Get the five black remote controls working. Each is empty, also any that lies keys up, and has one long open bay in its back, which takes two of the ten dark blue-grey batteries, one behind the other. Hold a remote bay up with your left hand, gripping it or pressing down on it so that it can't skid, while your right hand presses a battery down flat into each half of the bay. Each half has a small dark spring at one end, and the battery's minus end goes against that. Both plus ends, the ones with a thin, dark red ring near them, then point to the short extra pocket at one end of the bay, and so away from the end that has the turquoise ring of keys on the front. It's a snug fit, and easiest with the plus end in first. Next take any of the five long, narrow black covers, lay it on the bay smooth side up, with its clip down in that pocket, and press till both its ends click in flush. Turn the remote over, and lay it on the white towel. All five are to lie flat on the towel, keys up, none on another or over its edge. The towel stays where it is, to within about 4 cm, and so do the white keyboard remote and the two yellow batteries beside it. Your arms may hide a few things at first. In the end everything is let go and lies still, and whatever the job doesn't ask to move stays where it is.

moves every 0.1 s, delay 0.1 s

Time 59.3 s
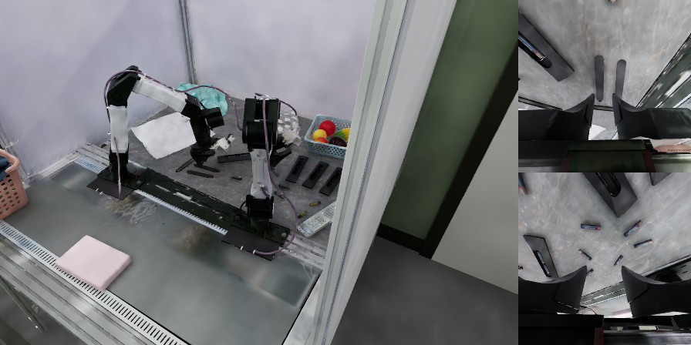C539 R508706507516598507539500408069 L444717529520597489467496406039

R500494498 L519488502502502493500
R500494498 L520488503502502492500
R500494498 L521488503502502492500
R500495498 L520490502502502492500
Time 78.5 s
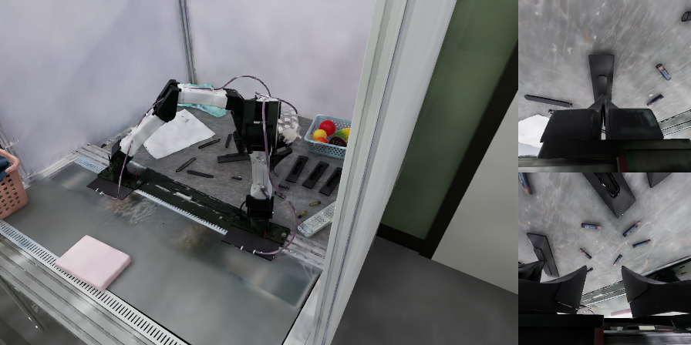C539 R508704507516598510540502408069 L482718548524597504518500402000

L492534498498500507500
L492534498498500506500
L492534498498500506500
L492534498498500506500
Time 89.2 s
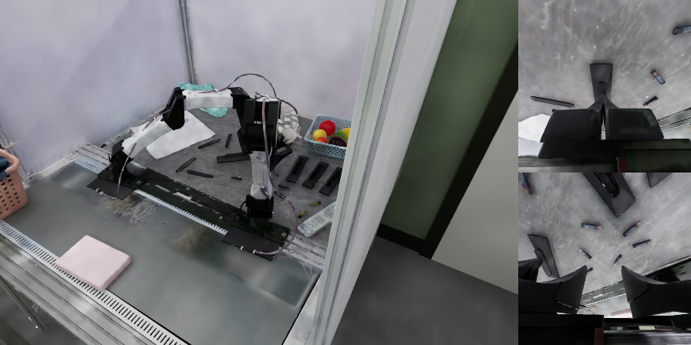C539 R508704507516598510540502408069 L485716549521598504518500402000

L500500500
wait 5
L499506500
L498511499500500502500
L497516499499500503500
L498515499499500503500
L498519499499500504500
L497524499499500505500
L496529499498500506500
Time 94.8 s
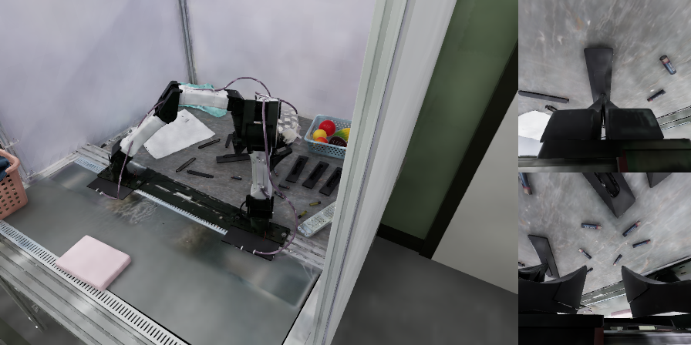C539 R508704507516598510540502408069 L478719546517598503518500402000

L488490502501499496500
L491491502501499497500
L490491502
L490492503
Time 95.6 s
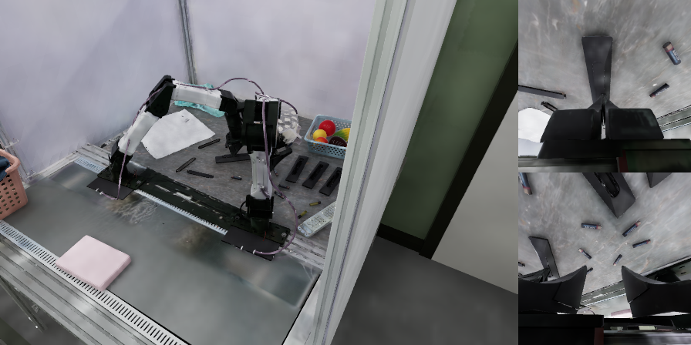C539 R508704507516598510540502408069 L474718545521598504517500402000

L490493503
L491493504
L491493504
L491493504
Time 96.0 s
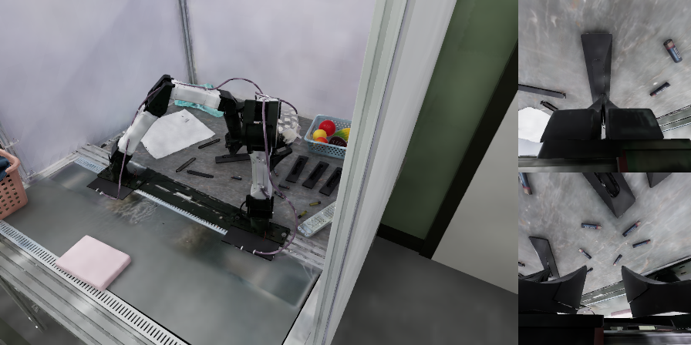C539 R508704507516598510540502408069 L473718545521598504517500402000

L491493504
L491494503
L494494503
L498494501
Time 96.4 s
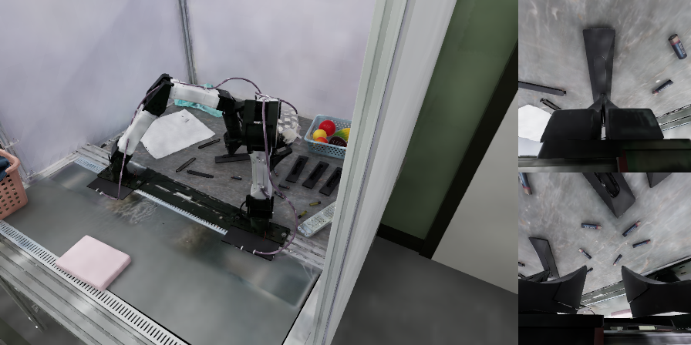C539 R508704507516598510540502408069 L471718546520598504518500402000

L501495500
L503495499
L504495499
L504495499
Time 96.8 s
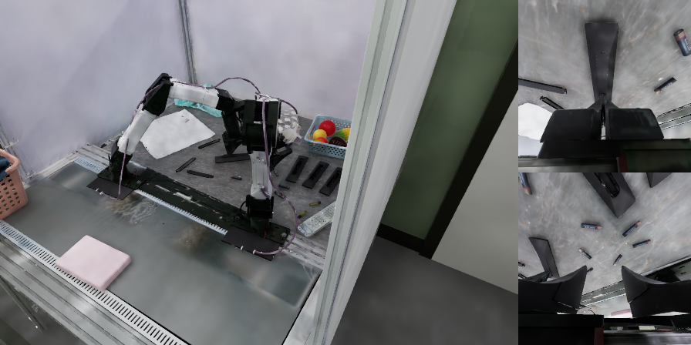C539 R508704507516598510540502408069 L470718546519598504519500402000

L504496499
L503497500
L503498500
L503498501
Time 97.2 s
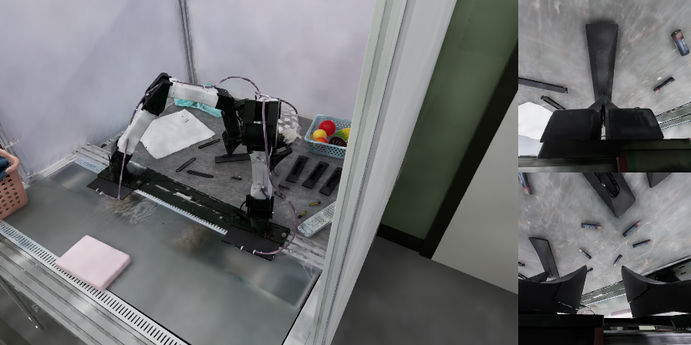C539 R508704507516598510540502408069 L470717546520598504519500402000

L503499501
L502499501
L502499501
L503499500
L502499500
L502499500
L502499501
L502499501
L502499501
L501504500500500501500
L500509500499500502500
L499514499499500504500
L496520499498500505500
L495525498498500507500
L492531498497500508500
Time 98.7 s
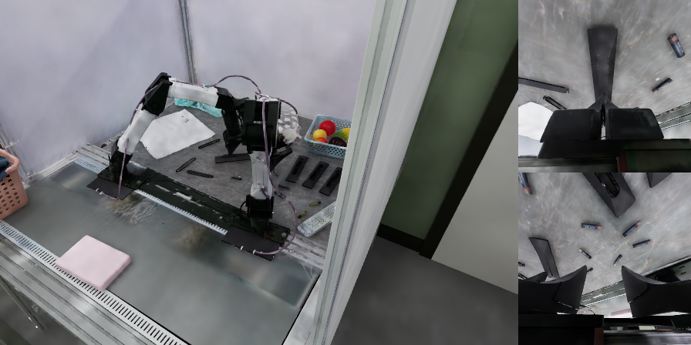C539 R508704507516598510540502408069 L471716547521598504519500402000

L491536496497500510500
L489540496497500511500
L489539496497500511500
L489538497497500510500
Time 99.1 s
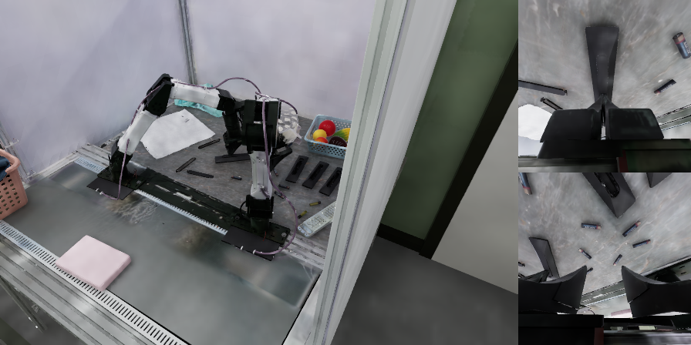C539 R508704507516598510540502408069 L470718547519598504519500402000

L488541496497500511500
L487544496496500511500
L486546496496500512500
L485549495496500513500
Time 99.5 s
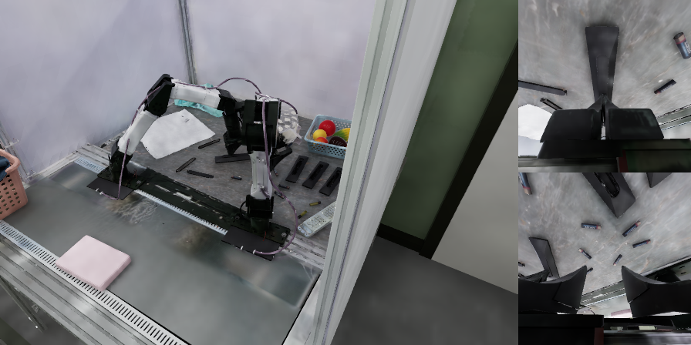C539 R508704507516598510540502408069 L470719547518598504519500402000

L486547494496500512500
L486545495496500512500
L485545495496500511500
L486545495496500511500
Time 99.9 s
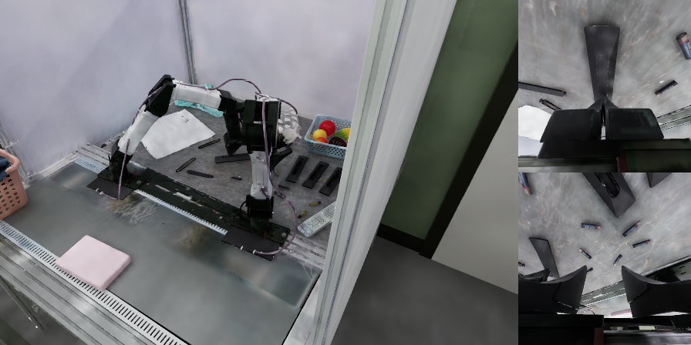C539 R508704507516598510540502408069 L470720547517598503519500402000

L486545495497500511500
L486545495497500511500
L486545495496500511500
L485545496497500511500
L485545495497500511500
L486545495496500511500
L486545495497500511500
L485545495497500511500
L486545495497500511500
L485545496497500511500
L500500500500500500500
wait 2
L499503500
R493501509499501501500 L502488501501500497500
R487502518499502502500 L504473501502500493500
R487501519499502503500 L504471501502500493500
R482500526501503503500 L493467508504496489500
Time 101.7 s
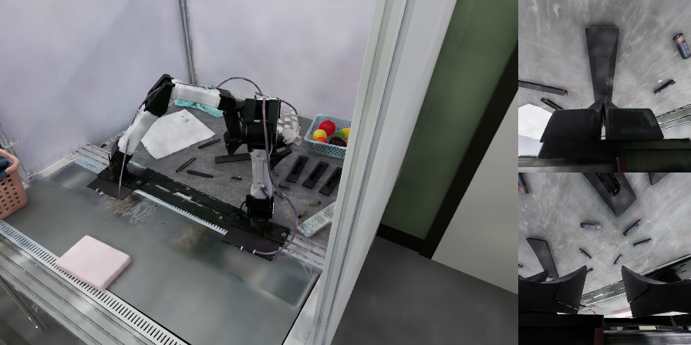C539 R507705508516599507539500408069 L471717547519598504519500402000

R480499530502505504500 L481471513506493487500
R477499534502505505500 L466484518506489487500
R476501533501505505500 L461492524507486487500
R480501525501505505500 L471499524506486488500
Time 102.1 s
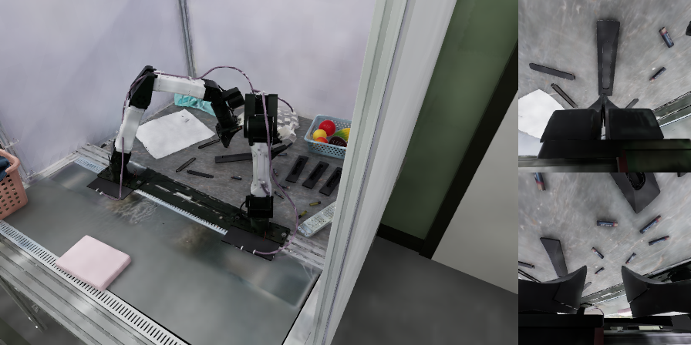C539 R503706515514599507537501407069 L466707547530595508521502402000

R480500524501505505500 L473503525507486488500
R479500525501505505500 L473505523507486487500
R481500524500505504500 L473506520506487489500
R479502524500505504500 L470502523506486488540
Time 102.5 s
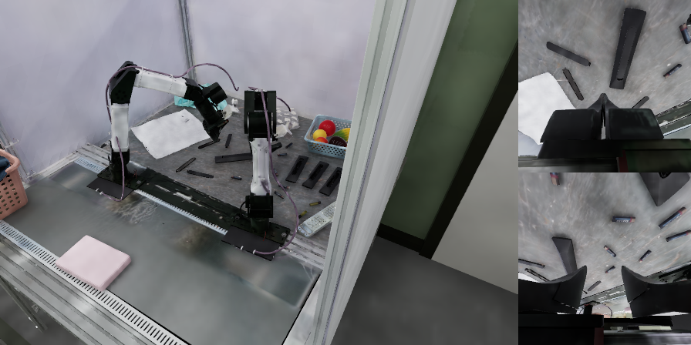C539 R498707524511599506533502406069 L453705554540590519535504406000

R479502523499505504500 L472498526507485486540
R480501521500504504500 L473502522506486488540
R479501523500504505500 L470503522506486488532
R479502522499505505500 L470502523507486487528
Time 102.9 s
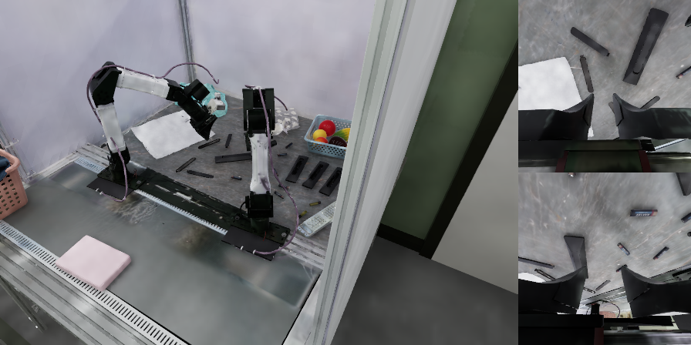C539 R493709530509599505529502404069 L442702560548583530547505412047

R480501521499504505500 L471505521506487489517
R479503522499504505500 L469503522506487488500
R479503519499504505500 L473501522506487488500
R480502519499504504500 L472504520505488489500
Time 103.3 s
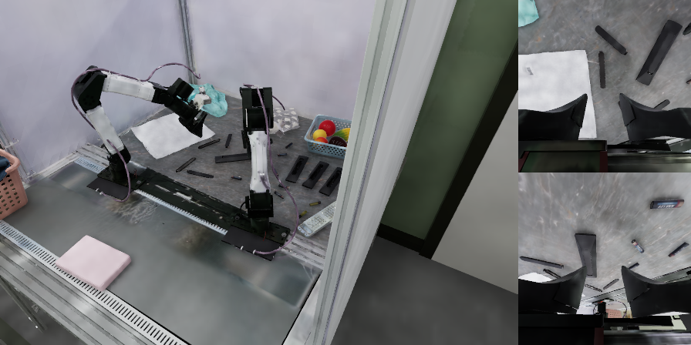C539 R490710536506600504526503404069 L433701565552576540557505418070

R484501513499503503500 L482505513503492492500
R485500511499503503500 L487506510502494493500
R486500509499502503500 L490508508501495494500
R487500510500502503500 L488510507500495494500
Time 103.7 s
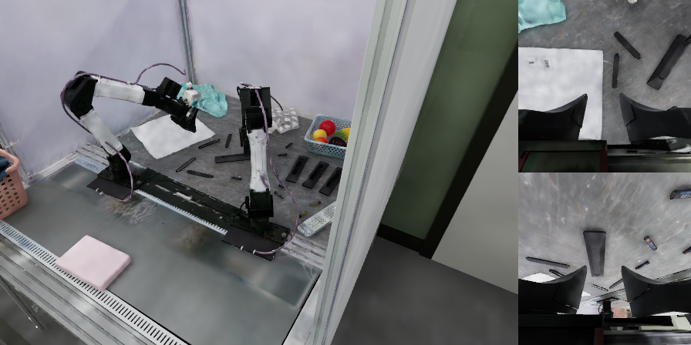C539 R486711541504600504523503403069 L424699571553567551566504425070

R487501509500502503500 L487510507500495495500
R488501506499501503500 L491509505500496495500
R488499507499501503500 L493509503499497496500
R489499507 L494510503499498496500
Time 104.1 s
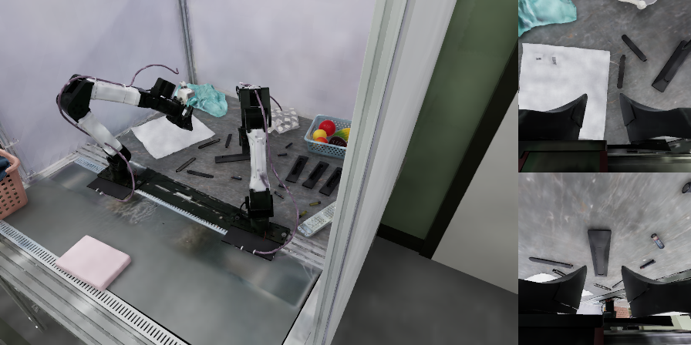C539 R485712543503600503521503402069 L420698573553564555570503429070

R489500506 L494511503499498496500
R489500505499501502500 L493512503499497496500
R490500504 L495512501499498497500
R491499503 L498511500
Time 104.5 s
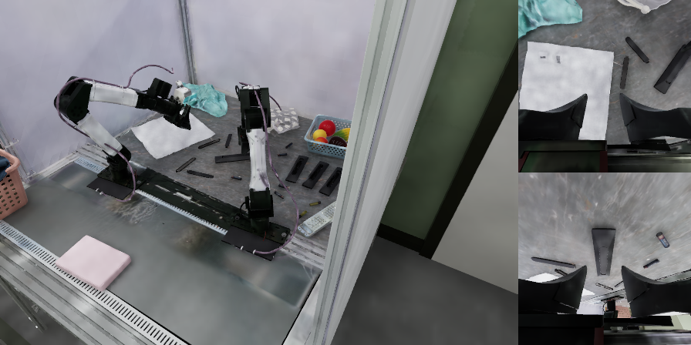C539 R484712545502600503521502402069 L417698575554561558572502431070

R492499501 L501511499
R492498501 L501512499
R492498501 L501513499
R493499501 L501513498
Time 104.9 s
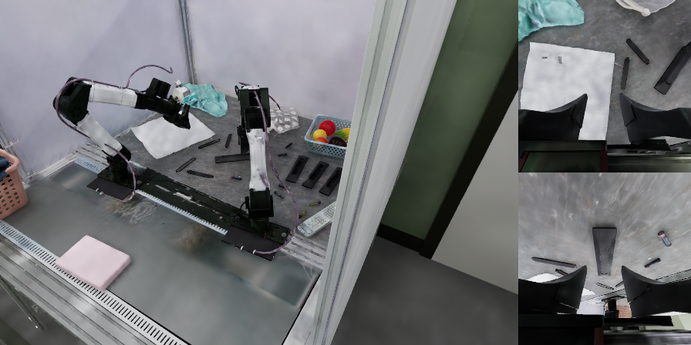C539 R483712546502600503520502402069 L417697575554560559573502431070

R495500500 L500512498
L500509499
L501506500
L500505501
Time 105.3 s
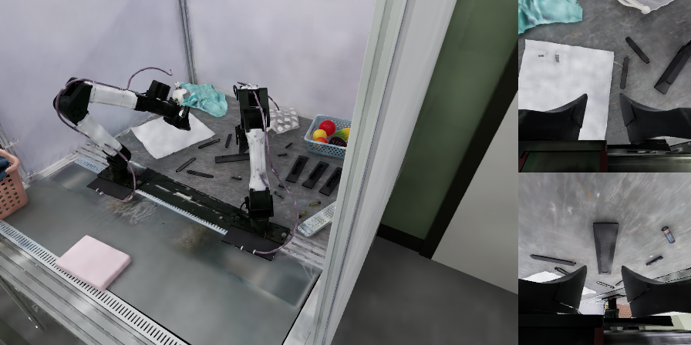C539 R481712546501600502520502402069 L417699574555560558573500431070

L500503500
L500502499
hold
hold
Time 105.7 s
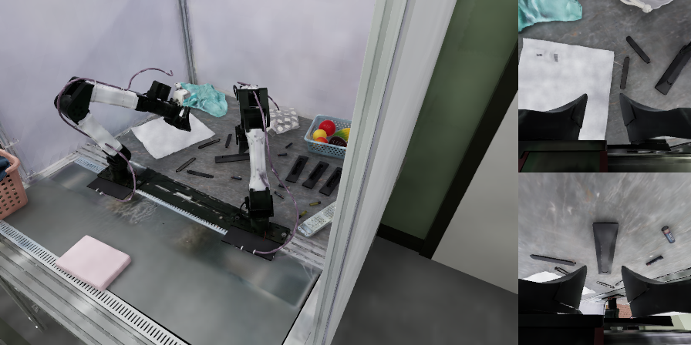C539 R481712546501600502520502402069 L417700575555561558573499431070

R499509499
R498516498
R497522497
R497522496
R497521497
R498518499
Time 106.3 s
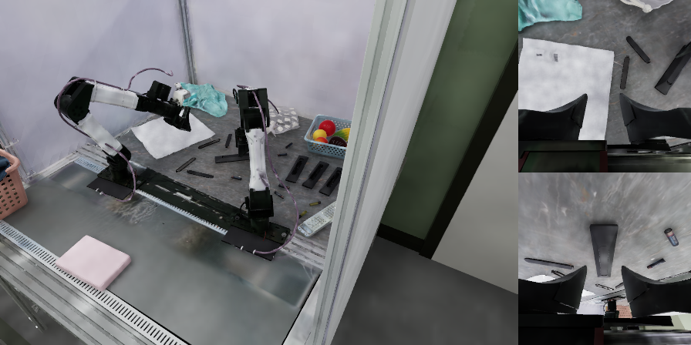C539 R480716545501600502520501402069 L417700575555561558573499431070

R498518498
R499518497
R499515496
R499515496
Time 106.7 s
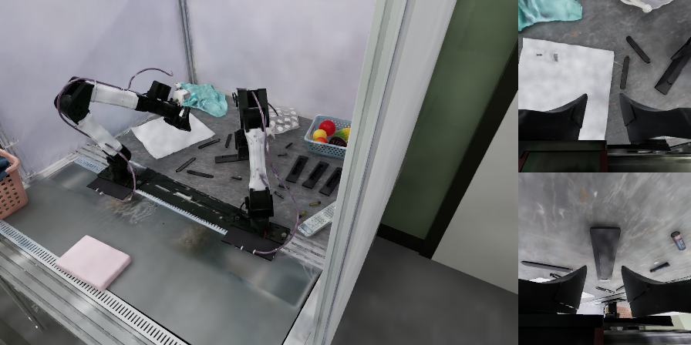C539 R480718545501600502520502402069 L417700575555561558573499431070

R499515497
R499516497
R500514496
R500511496
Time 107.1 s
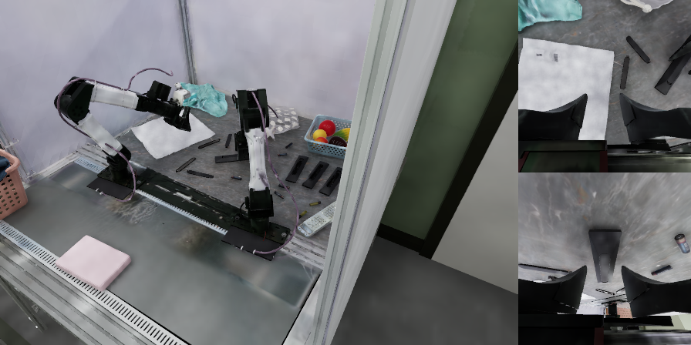C539 R480721545501600502520502402069 L417700575555561558573499431070

R500509496
R500508496
R500508495
R500506496
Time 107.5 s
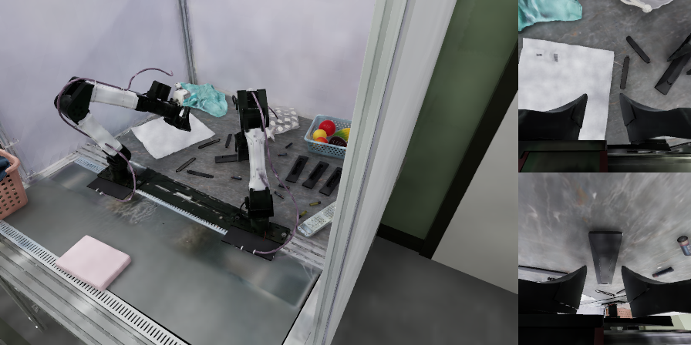C539 R480722545500600503520503402069 L417700575555561558573499431070

R500504498
hold
hold
hold
R501500499500501500460
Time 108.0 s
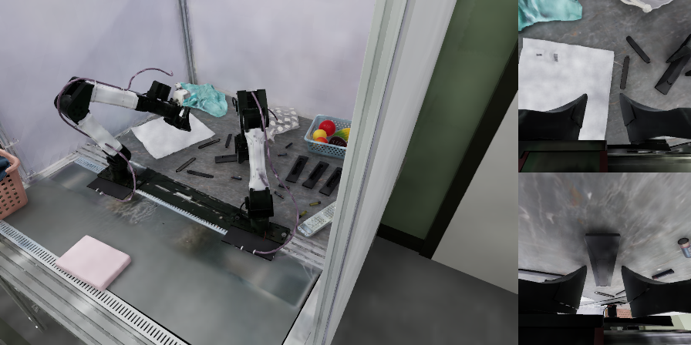C539 R480723544501600502520502402069 L417700575555561558573499431070

R501500499500501500460
R501500499500501500460
R501499500501500500460
R500499500500500500460
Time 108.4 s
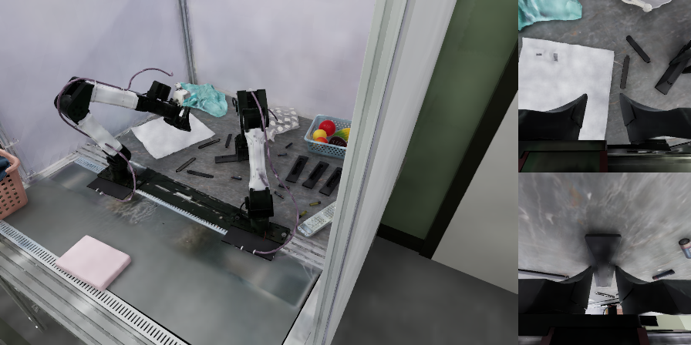C539 R480724544501600502520502402043 L417701575555561557573499431070

R501499499500500500460
R500484502504500500490 L503498499494501497500
R499469506509500501490 L507496497488501493500
R499465507510500501490 L510494497487502492500
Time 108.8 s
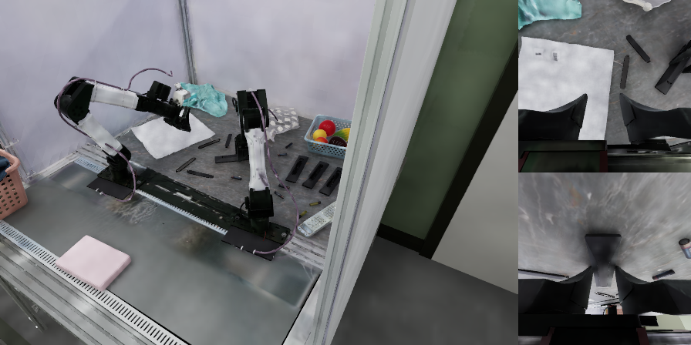C539 R480724544500600502520502402043 L417701574555562556573498432070

R497456513516499504490 L516487497484502488500
R494450518521498507490 L522480498483503485500
R492454519524496511490 L524477497481504482500
R490458522527494514490 L524478495479504482500
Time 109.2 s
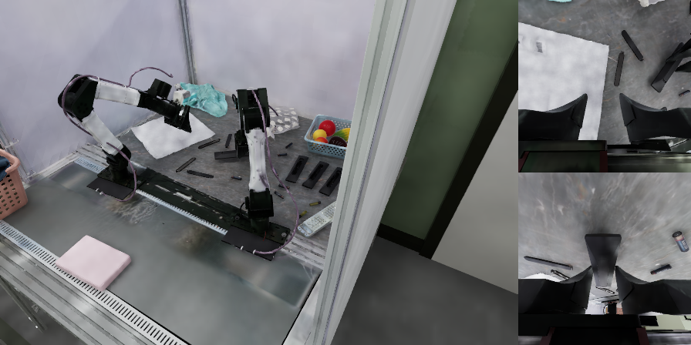C539 R479717545499599511519511403043 L419702573559566546573482434070

R488463525528492516490 L524480492477504481500
R489465528530491517490 L525479491476505481500
R488464531531490518490 L525478491476505481500
R487461533533490518490 L525477491476505481500
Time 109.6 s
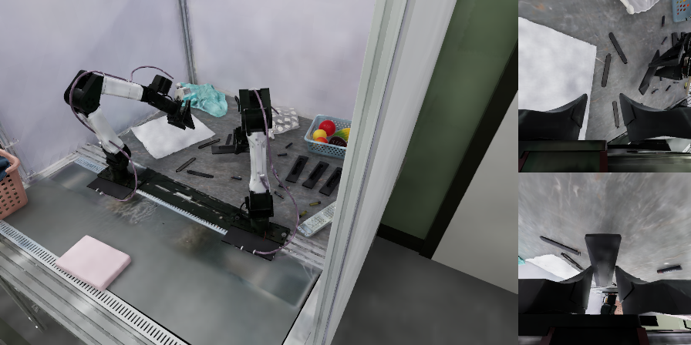C539 R477713546487596525520527406043 L423701572567566533569461440070

R485457534535489518490 L525476491477505480500
R485454534536489518490 L524475491477505480500
R485451534537489518490 L524474491477505480516
R485449534537489518490 L524473493477505480516
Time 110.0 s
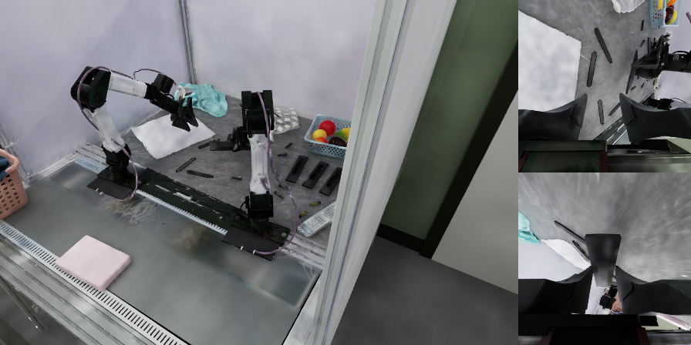C539 R474712549472586542519548414043 L428700569576562518562438451070

R485448533538489518490 L524472494477505479512
R486446532538489518490 L523471495478505479500
R486444531539489518490 L523469496479504478500
R487443531539489519490 L523467497479504478500
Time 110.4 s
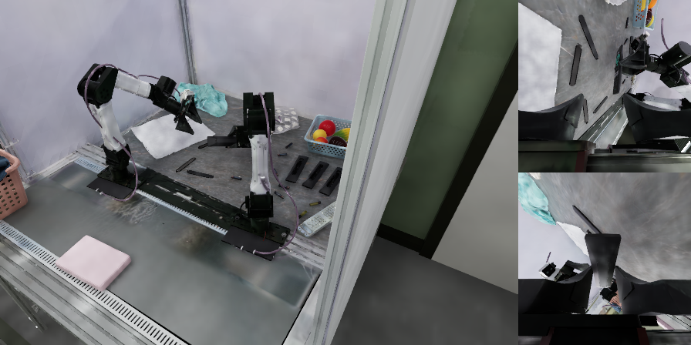C539 R470708554455568558514570430043 L433698565585553501551419471086

R487444530539489519490 L523467498480504477500
R487449527537489519490 L522469497479505478500
R490459520529491514490 L516475498485504482500
R492460516528492513490 L513478495486505484500
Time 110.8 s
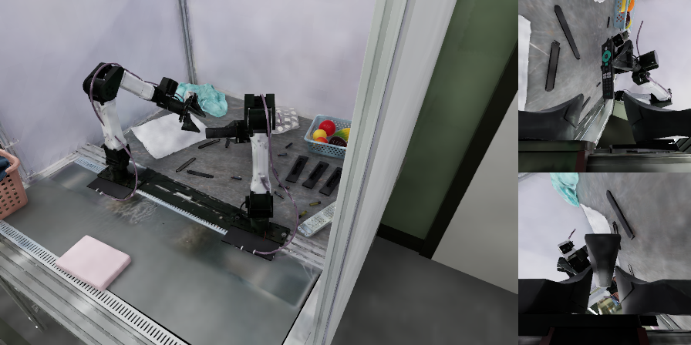C539 R467701560442543569505586450043 L440693565592537493537408490086

R493458514528492512490 L511482493486505485500
R494459514528493511490 L510483493486505486500
R497465511523494508490 L508486494490505489500
R498466508521494507490 L508485493491505490500
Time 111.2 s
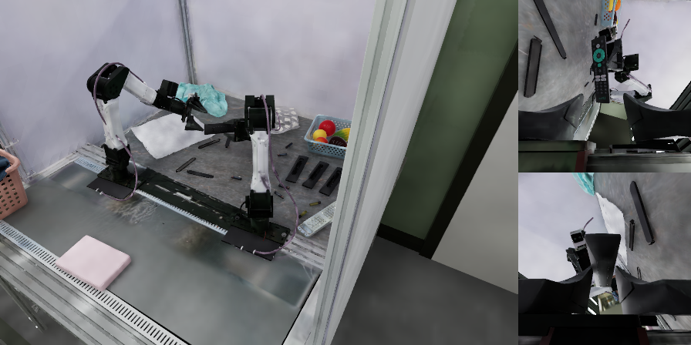C539 R464698563435526572497593463043 L442691565596526489527404504086

R498465508522494507490 L508484492492506489500
R497466508523494508490 L509487490490506489500
R497468509523495508490 L509489490489506489500
R499468508521496506490 L507489491493506491500
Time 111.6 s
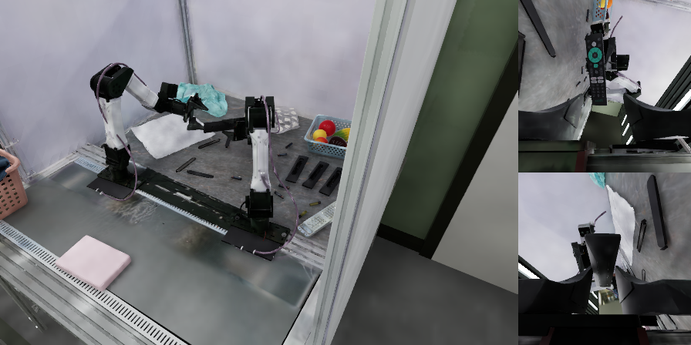C539 R463696565432515571491595471043 L445689564598518487520403513086

R500465507519496504490 L504488493497505493500
R500464506517497502490 L502488494501505494500
R501466506516497501490 L501491493502505496500
R501470506515498500490 L501494493501505497500
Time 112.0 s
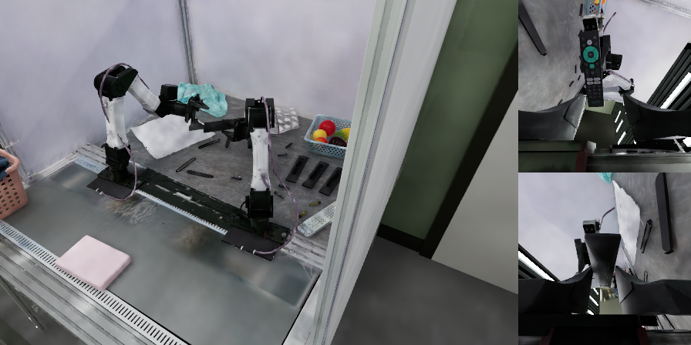C539 R463696565430509571487596475043 L446687564598513486515403519086

R501471506514498500490 L500496493501505498500
R502474506513499500490 L501497494501504498500
R502481504510499500490 L501498496501503499500
R502490502506500500490
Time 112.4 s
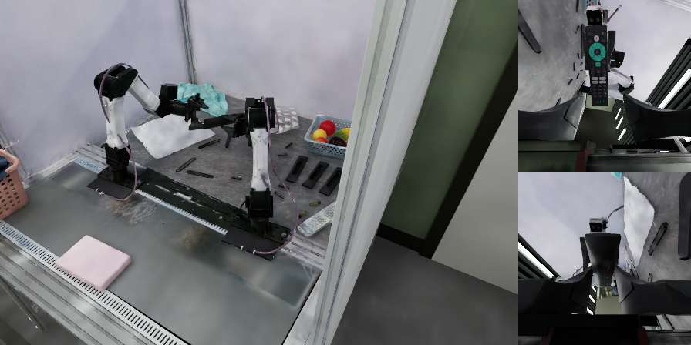C539 R462690566429502570487598484043 L446686562598511482514402517086

R502497501
hold
R500503500 L500501502
R500503501 L500501502
